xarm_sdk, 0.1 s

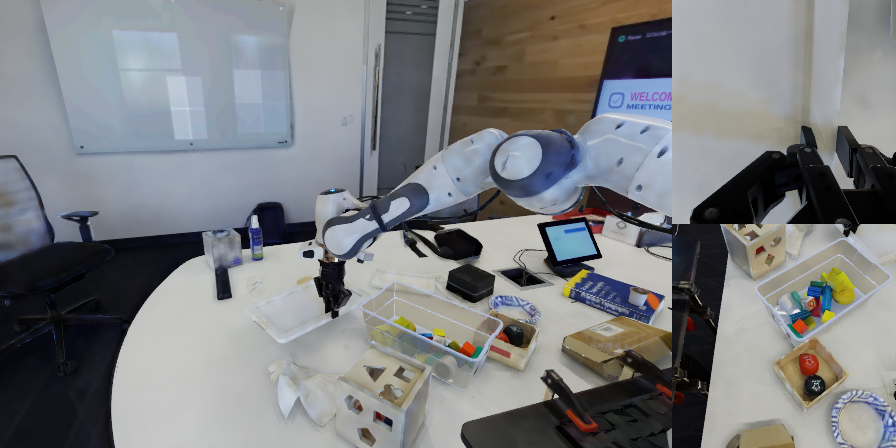R 657 366 87, -2 0 -100, -92 -39 2, 23. Camera -151 621 662, 89 -29 -35, -30 -95 1
arm.set_servo_cartesian([657.3, 366.5, 87.4, 178.8, 0.2, -66.9])
arm.set_gripper_position(223)

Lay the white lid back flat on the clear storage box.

arm.set_servo_cartesian([662.4, 367.4, 86.5, 179.6, 0.1, -66.9])
arm.set_gripper_position(0)
